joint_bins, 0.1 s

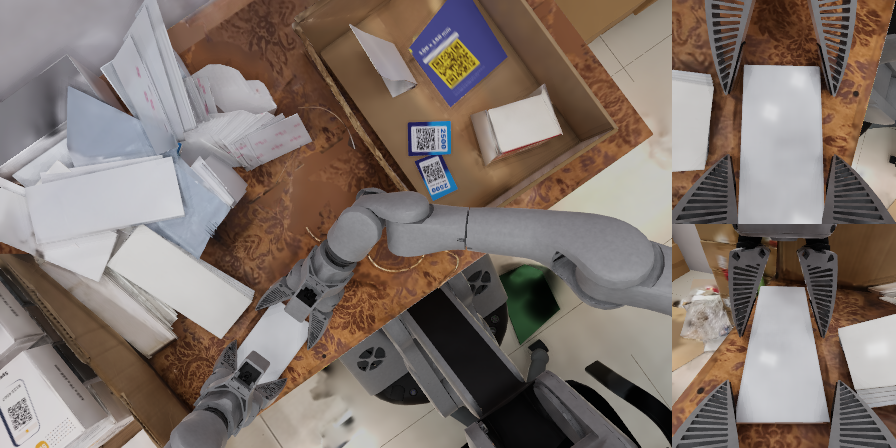R joints -25 -1 -86 -47 28 -6 55, 432 266 15, -23 68 -70, 95 32 1, 114. L joints -40 75 160 -109 -40 27 -37, 400 355 17, 6 -21 -98, -95 -33 1, 111. Camera 487 107 1050, 5 -3 -100, -57 -82 0

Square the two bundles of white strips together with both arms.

128 128 128 129 128 128 128 243 128 128 128 127 128 129 128 237
